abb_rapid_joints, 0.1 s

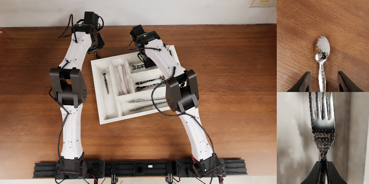R joints 26 149 136 -71 17 104, 496 -69 52, 21 -22 -95, -97 -19 -17, 9. L joints -6 148 135 -57 -10 -30, 580 228 58, 34 14 -93, 44 -90 3, 34. Camera 23 4 882, 35 0 -94, -1 -100 0
T_ROB_R: MoveAbsJ [25.6,148.7,136.1,-70.8,17.5,104.2], vmax, fine, tool0;
T_ROB_R: g_MoveTo 8.6;
T_ROB_L: MoveAbsJ [-5.7,147.7,135.1,-56.9,-10.3,-29.9], vmax, fine, tool0;
T_ROB_L: g_MoveTo 33.6;

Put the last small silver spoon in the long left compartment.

T_ROB_R: MoveAbsJ [25.5,149.8,134.0,-68.2,17.2,103.6], vmax, fine, tool0;
T_ROB_R: g_MoveTo 0.0;
T_ROB_L: MoveAbsJ [-5.9,151.9,135.0,-56.0,-10.6,-30.0], vmax, fine, tool0;
T_ROB_L: g_MoveTo 33.8;
